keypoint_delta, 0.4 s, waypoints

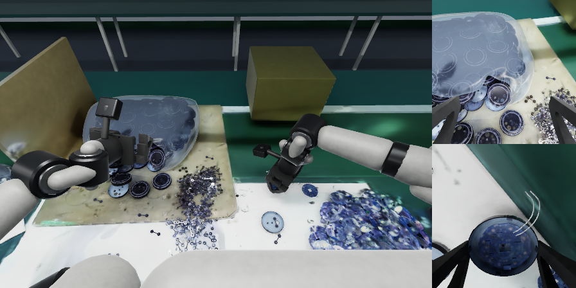R 195 574 381, -9 99 5, 64 2 77, 64. L -213 385 391, 18 50 85, 98 0 -20, 89. Base. Camera 622, 0 72 69, 100 0 0

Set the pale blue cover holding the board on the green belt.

R534495537507501511492499492 L500500500501500500501500500 B500500500
